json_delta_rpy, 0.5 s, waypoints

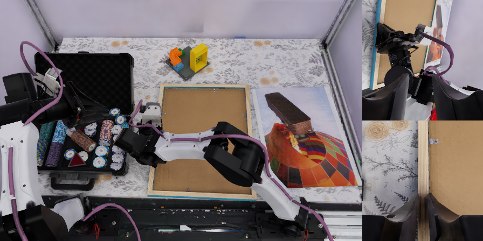R 303 109 32, 87 -6 -49, -4 -100 4, 15. L 241 236 259, 58 -64 -50, 16 -52 84, 33. Camera -186 -5 929, 51 3 -86, 2 -100 -2

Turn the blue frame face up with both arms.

{"right": {"position": {"x": -4.6, "y": -19.5, "z": 62.4}, "rotation": {"roll": 14.2, "pitch": 0.7, "yaw": 0.9}, "grip": 0.00}, "left": {"position": {"x": 5.2, "y": -23.0, "z": 11.5}, "rotation": {"roll": 2.3, "pitch": -0.1, "yaw": 1.7}, "grip": 0.39}}
